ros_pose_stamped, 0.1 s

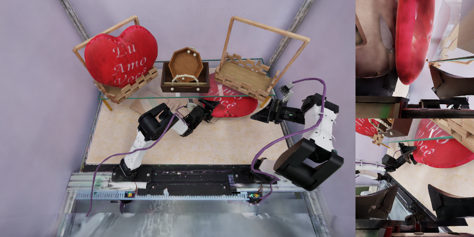R 233 -300 215, 54 70 -47, 35 -69 -63, 88. L 367 -137 74, 79 -58 -22, 18 -12 98, 88. Camera -135 38 863, 48 4 -88, 2 -100 -4
right_pose: {position: {x: 0.2326, y: -0.3000, z: 0.2153}, orientation: {x: -0.856, y: -0.049, z: -0.337, w: 0.388}}
right_gripper: {position: 0.0884}
left_pose: {position: {x: 0.3672, y: -0.1375, z: 0.0739}, orientation: {x: 0.694, y: 0.358, z: 0.279, w: 0.559}}
left_gripper: {position: 0.0884}

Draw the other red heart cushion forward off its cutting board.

right_pose: {position: {x: 0.2328, y: -0.3001, z: 0.2155}, orientation: {x: -0.856, y: -0.050, z: -0.337, w: 0.388}}
right_gripper: {position: 0.0890}
left_pose: {position: {x: 0.3672, y: -0.1354, z: 0.0689}, orientation: {x: 0.699, y: 0.360, z: 0.282, w: 0.550}}
left_gripper: {position: 0.0892}
